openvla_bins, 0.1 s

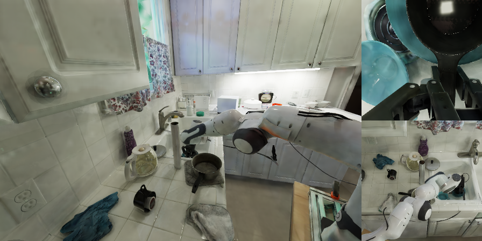R 56 307 1053, -18 88 44, 90 33 -28, 22. Camera 530, -6 -93 -36

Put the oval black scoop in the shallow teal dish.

128 128 128 128 128 128 143
